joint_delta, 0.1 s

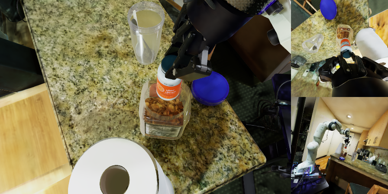R joints -32 8 39 -92 -6 118 4, 681 58 293, 37 3 -93, -7 100 0, 39. Camera 710 292 626, 4 -44 -90, -100 -8 0

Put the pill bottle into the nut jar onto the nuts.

R501500498488500512501462
